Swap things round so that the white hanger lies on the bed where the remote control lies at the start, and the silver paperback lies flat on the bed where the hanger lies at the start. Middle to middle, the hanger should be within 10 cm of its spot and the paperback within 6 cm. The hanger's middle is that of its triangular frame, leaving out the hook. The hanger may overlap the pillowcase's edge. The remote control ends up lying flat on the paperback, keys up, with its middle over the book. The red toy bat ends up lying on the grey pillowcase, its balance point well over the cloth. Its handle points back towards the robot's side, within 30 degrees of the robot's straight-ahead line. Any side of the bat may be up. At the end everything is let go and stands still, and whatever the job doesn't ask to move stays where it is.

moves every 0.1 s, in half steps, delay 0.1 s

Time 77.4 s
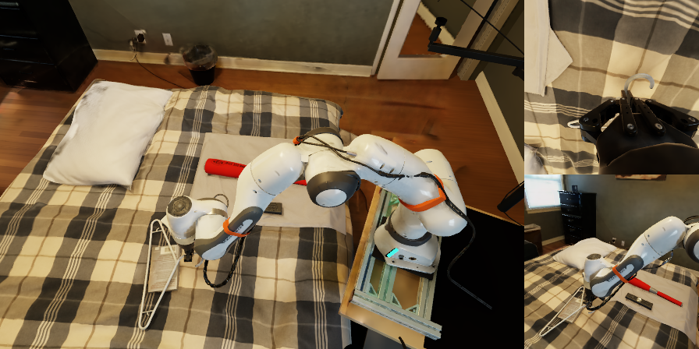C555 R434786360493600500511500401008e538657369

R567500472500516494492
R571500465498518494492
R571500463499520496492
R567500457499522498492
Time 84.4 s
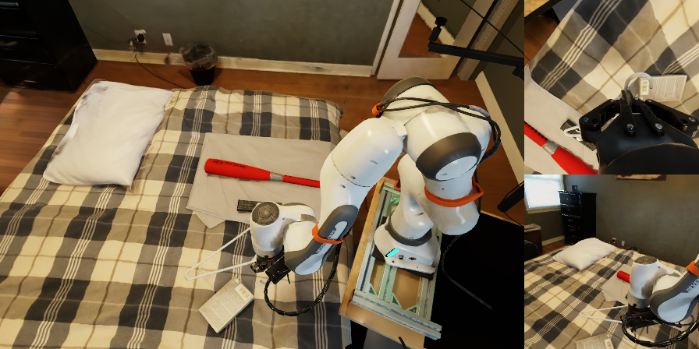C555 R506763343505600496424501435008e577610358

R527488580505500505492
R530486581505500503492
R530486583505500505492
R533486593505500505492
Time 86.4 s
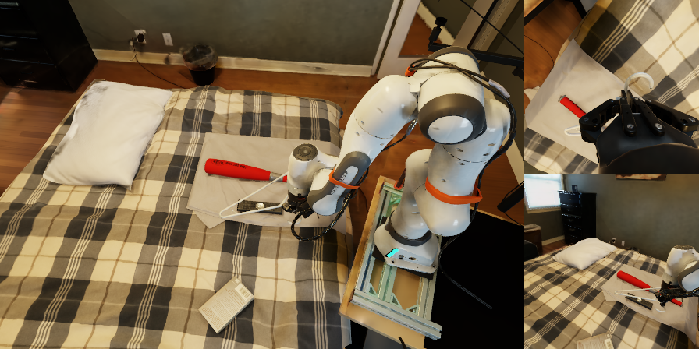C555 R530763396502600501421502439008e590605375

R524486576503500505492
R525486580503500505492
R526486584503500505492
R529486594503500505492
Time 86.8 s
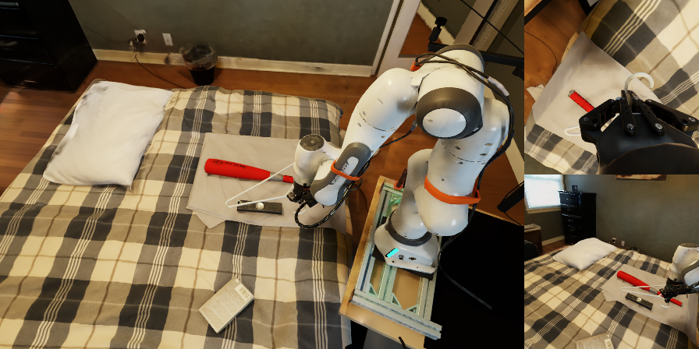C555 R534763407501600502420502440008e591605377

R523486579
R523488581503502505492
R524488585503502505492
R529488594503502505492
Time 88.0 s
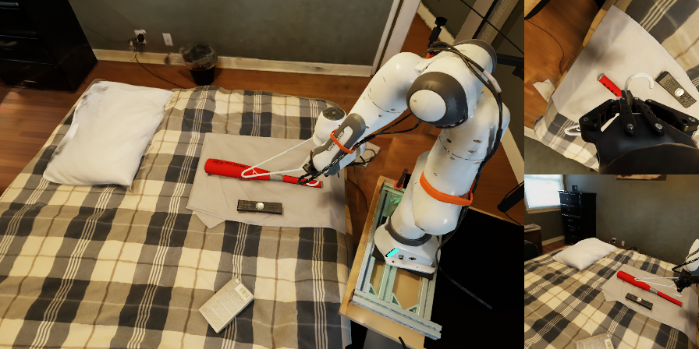C555 R550761439497600504418500443008e594605385

R521502594
R521502596
R521504596504500499492
R525504605504502499492
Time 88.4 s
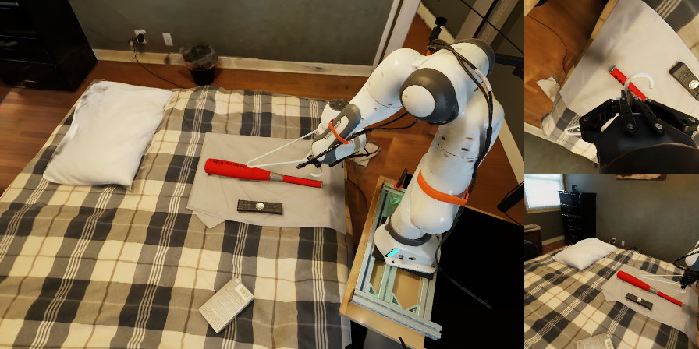C555 R554761449496600506417500444008e593606388

R519504590
R522504591
R522504593502500499492
R526504601500502500492
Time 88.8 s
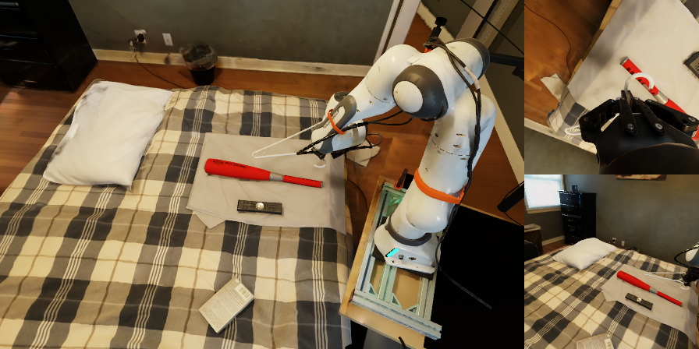C555 R559761460495600509416501445008e591608392

R522504585
R523504589500502500492
R524506593
R526506601
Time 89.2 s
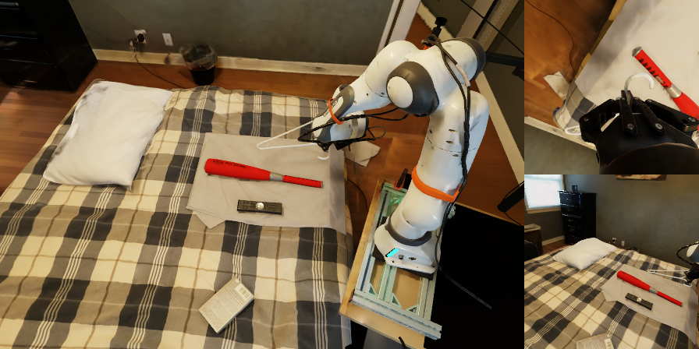C555 R564761472495599510415501447008e591610397

R520506586
R523506589500500500492
R524508593501502502492
R529508602
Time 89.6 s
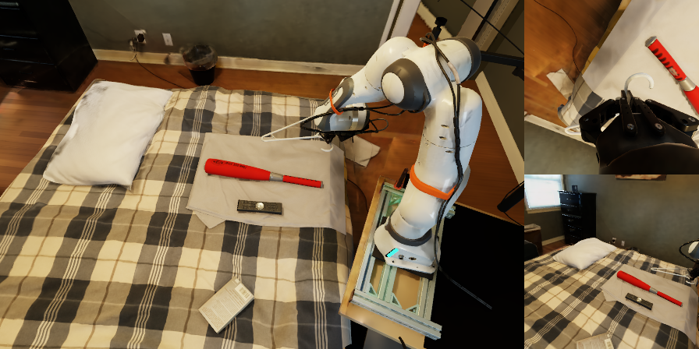C555 R569761483494599511415501447008e590612402

R523508587
R523518589
R523530589498500501492
R525540597498502501492
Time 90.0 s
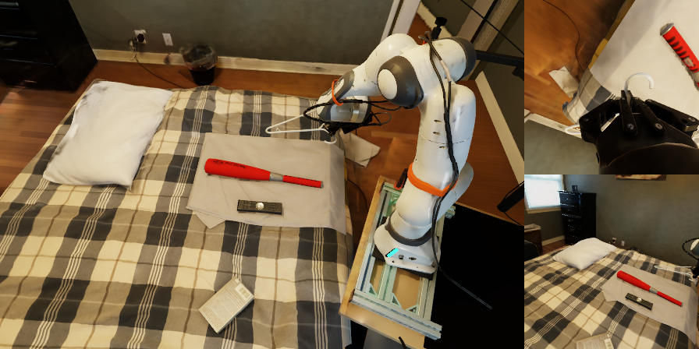C555 R573761493493599512414501448008e590615407

R521536579
R515558564
R507578550
R501596543
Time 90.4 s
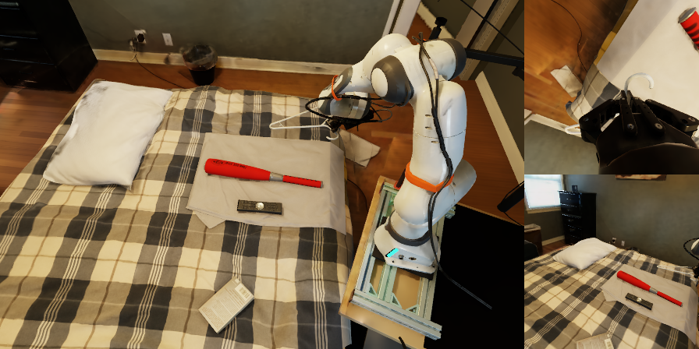C555 R577767501493599511414500450008e589621415

R502582539500498500492
R501588537
R500586533
R499584529
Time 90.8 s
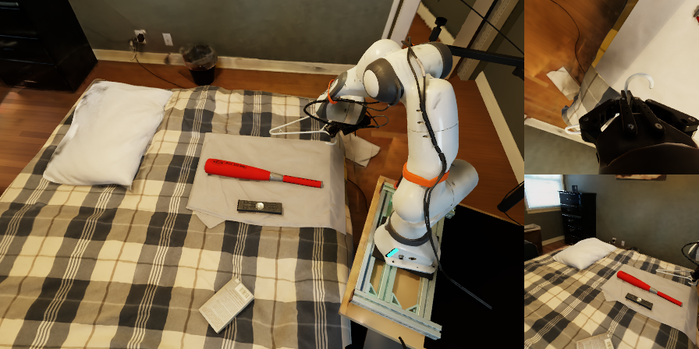C555 R577777503493599510414499449008e588627422

R499578529
R501560527
R499552527
R498544525
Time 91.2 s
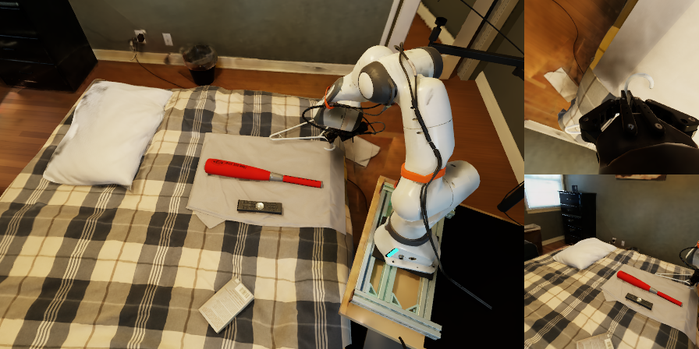C555 R577787503493599510414499449008e587634428

R498540525
R500536523
R501536520
R501532518
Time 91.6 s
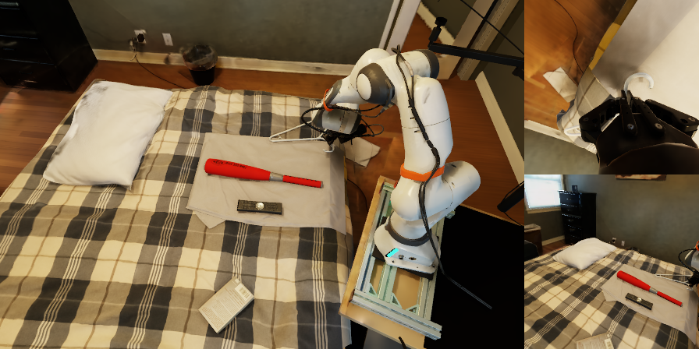C555 R577790504493599511414499449008e587636430

R501534518
R501534518
R500534516
R500530516
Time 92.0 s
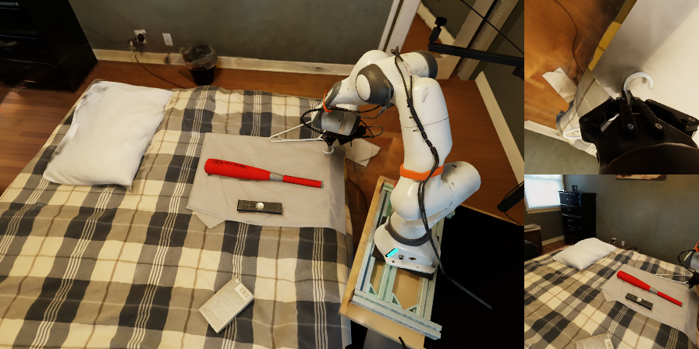C555 R577793504493599511414499449008e587638431

R500524516
R500520516
R500518516
R500516516
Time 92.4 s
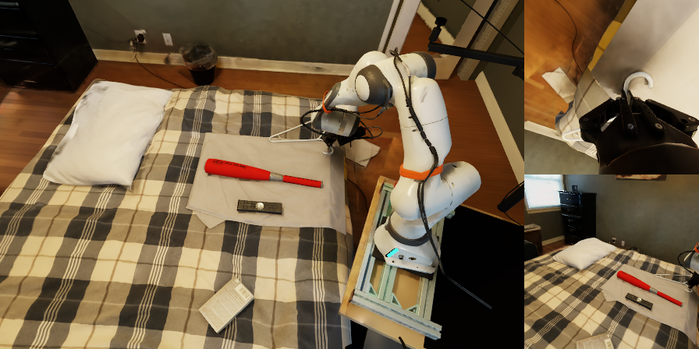C555 R577794504493599511414499449008e587639432

R502516516
R502516514
R503512510
R502508506
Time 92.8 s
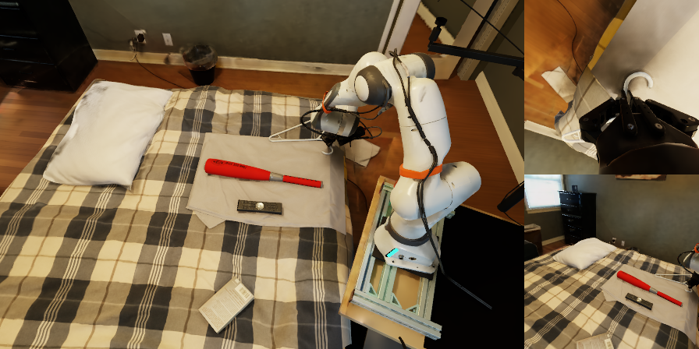C555 R577796506493599511414500449008e587641433

hold
hold
hold
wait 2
R499498498500500500540
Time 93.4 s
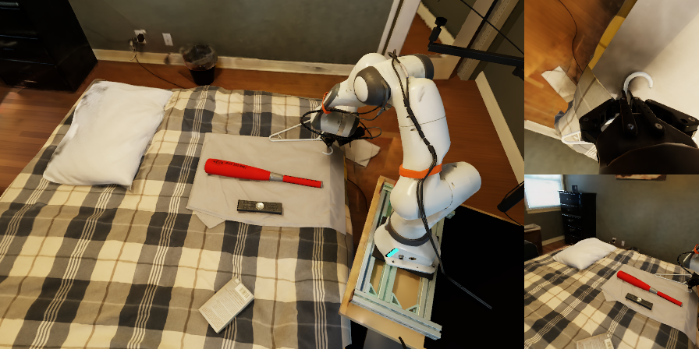C555 R577796506493599511414500449008e587642434

R499498498500500500540
R499498498500500500540
R499498498500500500540
R499498498500500500540
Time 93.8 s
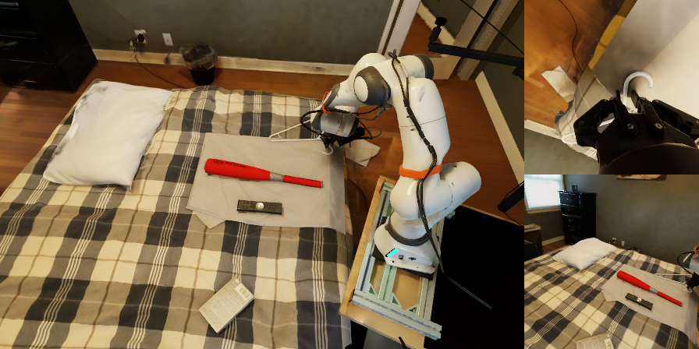C555 R577796506493599512414500449033e587642434

R501498498500500500540
R501498498500500500539
R501498498500500500529
R501498498500500500519
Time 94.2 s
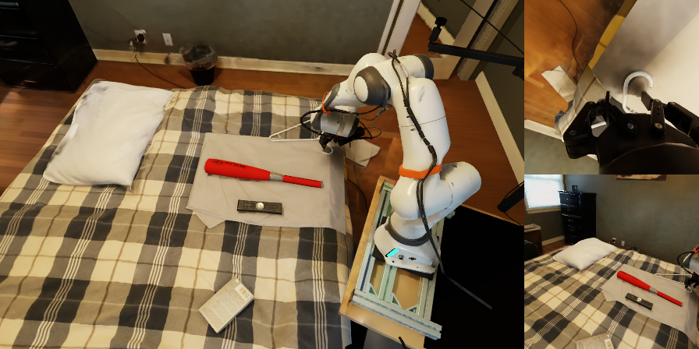C555 R577796507493599512414500449072e587642434

R501498498500500500510
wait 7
R499474498
R498452501
R495408497
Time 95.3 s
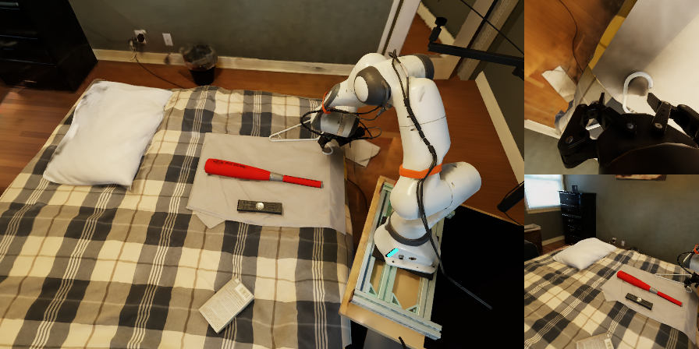C555 R577796507493599512414500449087e588641433

R494370491
R476374465495492497500
R459390438493486496500
R446416419493482496500
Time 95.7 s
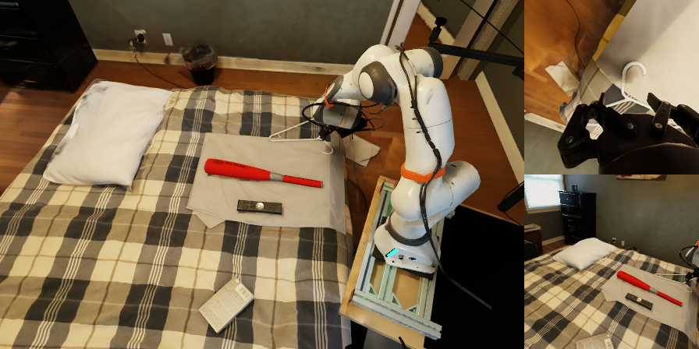C555 R574780507492599514416501445087e587631425

R441450408492480494500
R442472406494478491500
R443486409494478491500
R462490434496484493500
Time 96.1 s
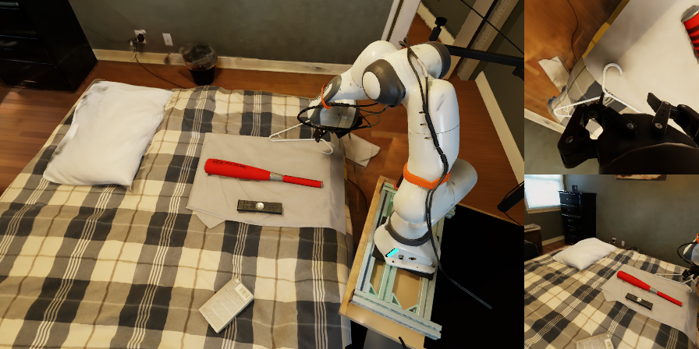C555 R564774494492599511424501435087e585624417

R461490440498484492500
R458488441498482492500
R448488435500478492500
R457488447500484494500
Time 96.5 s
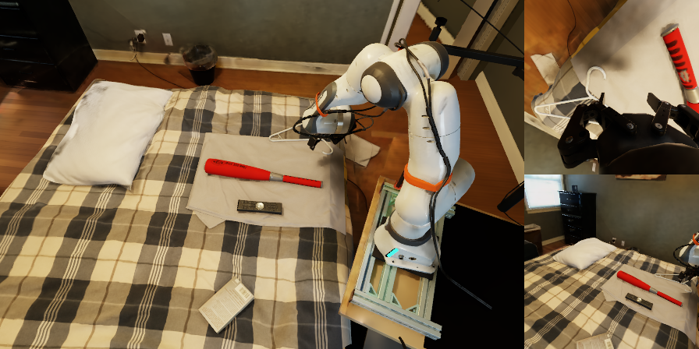C555 R557775485494599508431501427087e582622413

R455486446500484494500
R454486444500482494500
R448486437500480494500
R458488449501484496500
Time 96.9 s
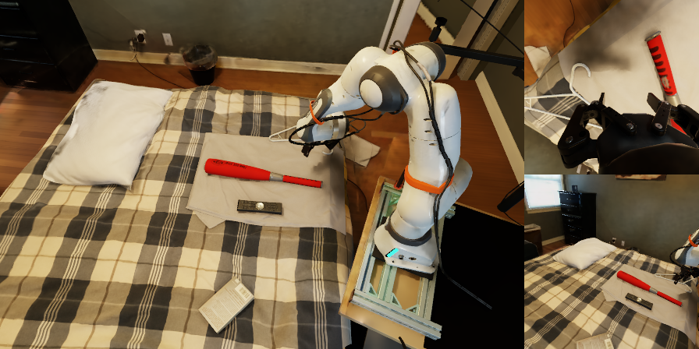C555 R550775477494600506438502421087e580621409

R455488448501484496500
R452488444501482496500
R442488437500480494500
R451488449501484496500
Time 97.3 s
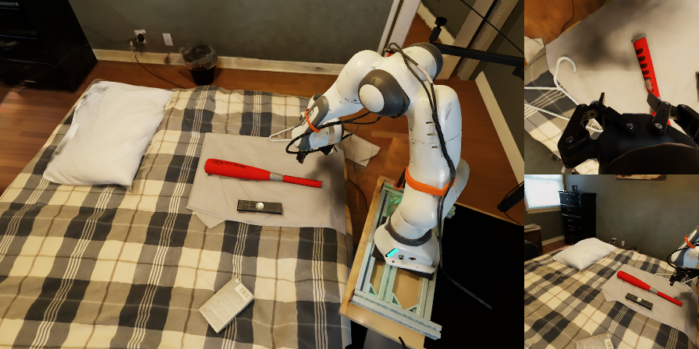C555 R543775468495600505447502415087e578620405

R448488445501484496500
R450488443499482496500
R444488438499480496500
R453488448499484496500
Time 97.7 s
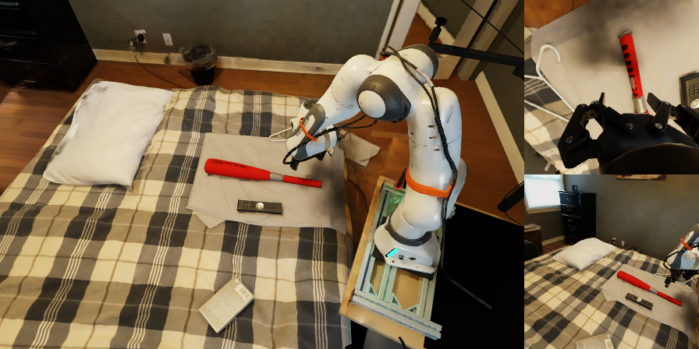C555 R534774459496600505458502409087e575619401

R450488445499484496500
R447488439498482494500
R440488431498478494500
R452490442497484495500
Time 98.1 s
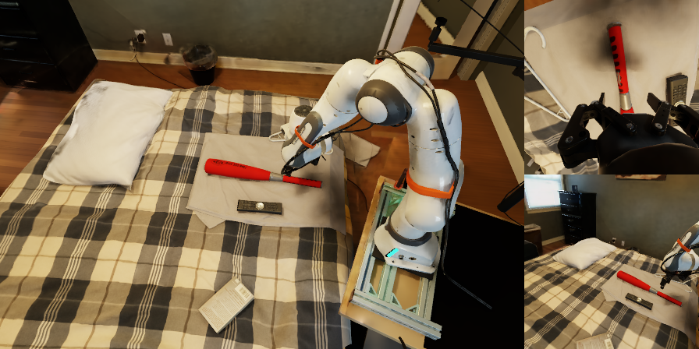C555 R527774451496600504467503406087e573619398

R451490440497484495500
R449490441497482495500
R442488435496480493500
R451488447496484493500
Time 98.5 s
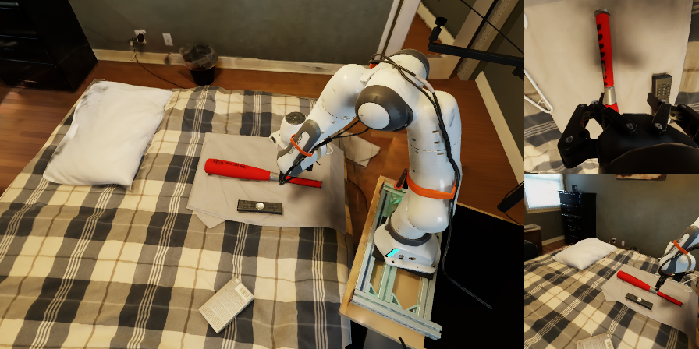C555 R518774441497600503480502402087e570619394

R446490446496484493500
R442492445497484495500
R436494438497482495500
R448496450497486495500
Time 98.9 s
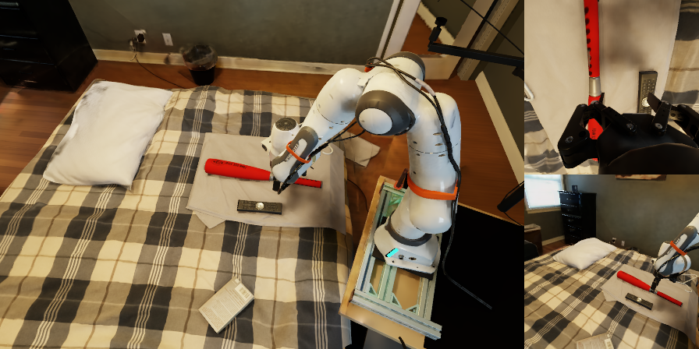C555 R511774433497600501489501401087e569619391

R448504452498490492500
R449512455498492492500
R450518459500494492500
R453522463500496494500
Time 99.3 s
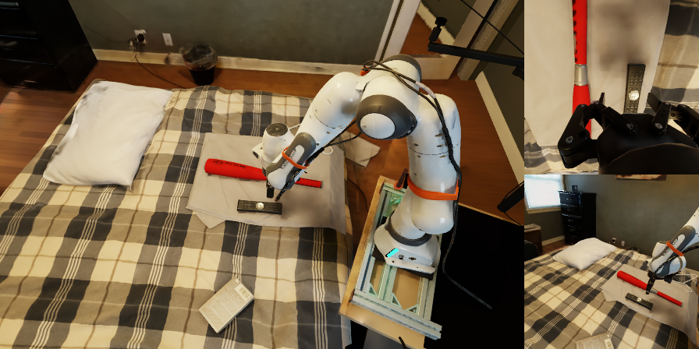C555 R504773424497600500496500400087e567619388

R459524469500498494500
R465524478500500494500
R469522485500502494500
R473520491502502493500
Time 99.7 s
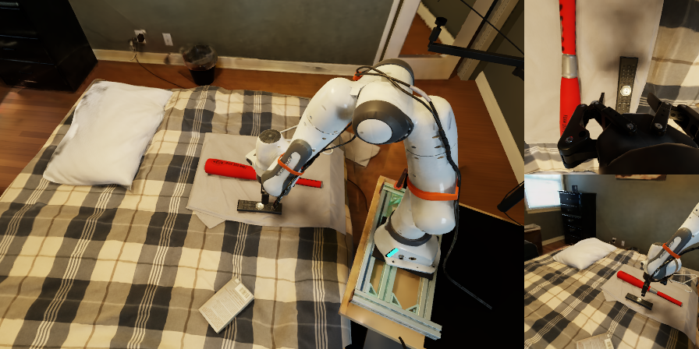C555 R499775418497600499499499400087e564621387

R475520492502504493500
R477520492502504493500
R480520493500504494500
R480518495500504494500
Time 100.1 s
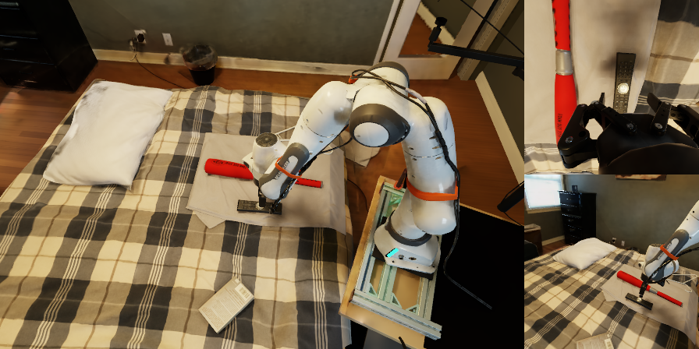C555 R497777416498600499499499400087e563622386

R483516498500504494500
R485512500502504493500
R488510501502502493500
R490510501502502493500
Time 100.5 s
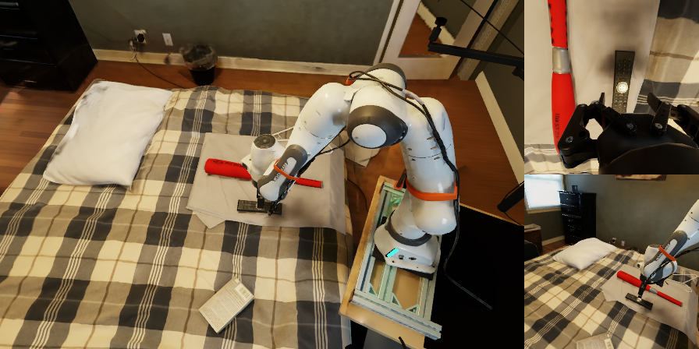C555 R496778415498600499499499400087e562623386

R493510504502502493500
R493510506502504493500
R494508508501504496500
R496506507
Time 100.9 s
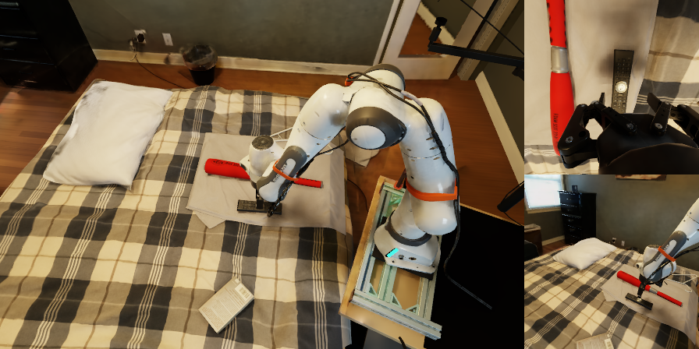C555 R495778415499600499498499400087e561624386

R497504505
hold
hold
hold
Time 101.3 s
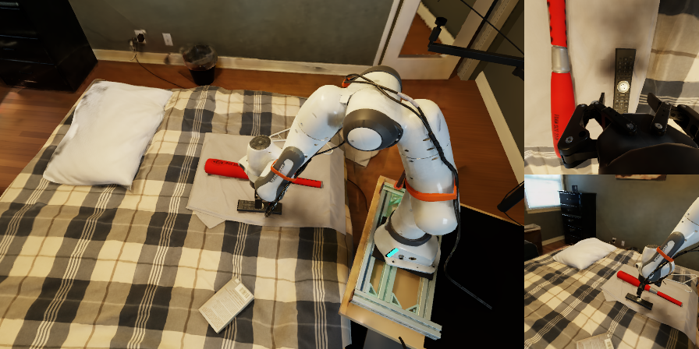C555 R495779416500600500497500400087e560625386

R503498497
R503498497
R503498497
R503498497
R503498497
R503498497
R503498497
R503498497
R501496498
hold
R500496500
R500496500
R500496500
R498514501
R498532501500502500500
R496554501500504500500
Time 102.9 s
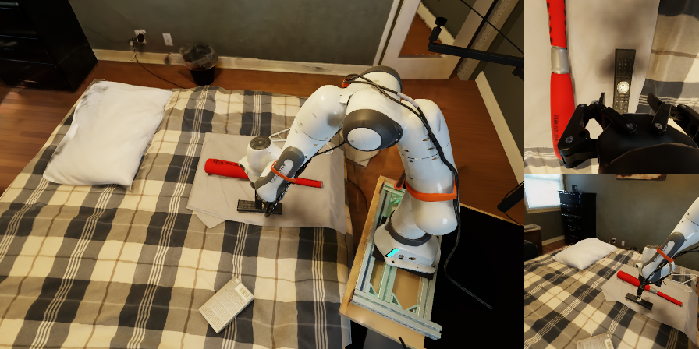C555 R495779416500600500497500400087e559625386

R494570502
R488578503501506502500
R485576504501506504500
R479566506501506504500
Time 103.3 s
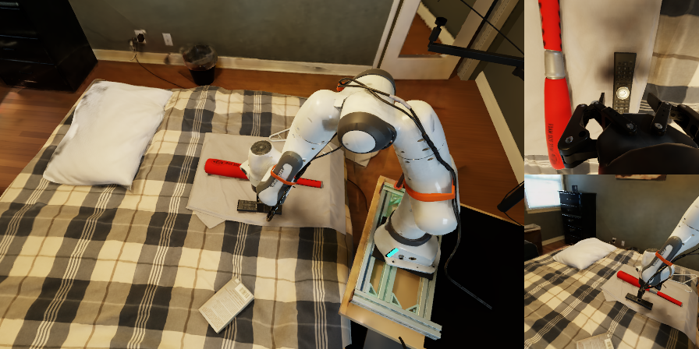C555 R497786415502600500497500400087e556628386

R479556508
R479548508
R479542508
R481540507
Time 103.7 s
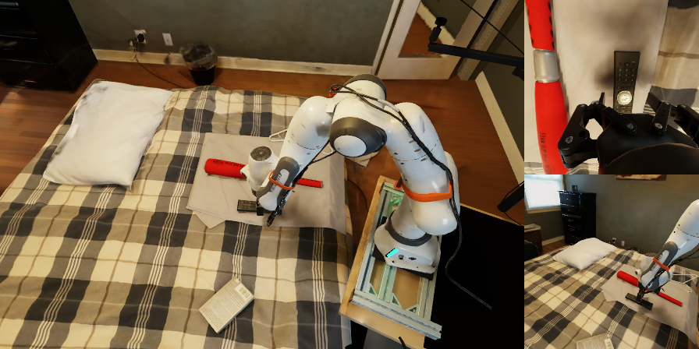C555 R497791415502600501496501400087e553632387

R481540507
R483540507
R483536507
R483530507
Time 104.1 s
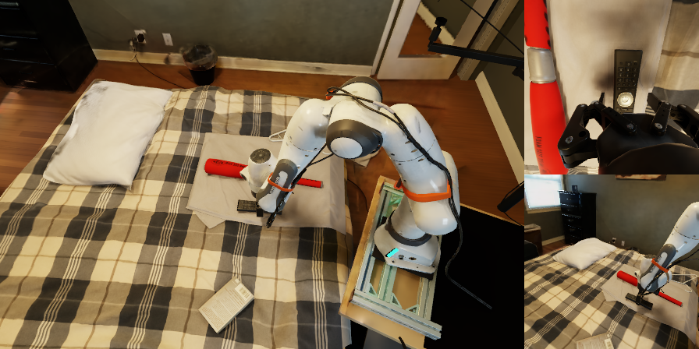C555 R497794415502600501496501400087e552634388

R483526507
R483522507
R485520506
R487520505
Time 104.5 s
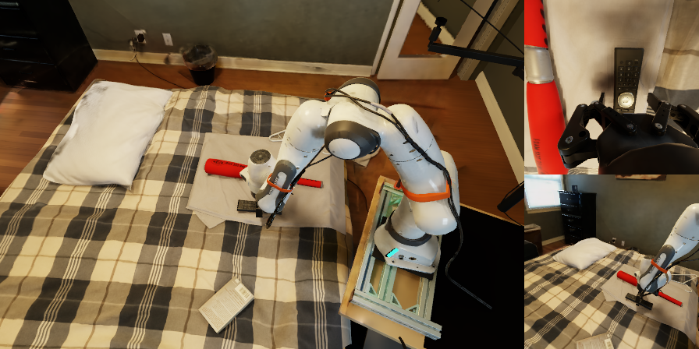C555 R496795415501600501495501400087e551635388

R491516504
R495510503
hold
hold
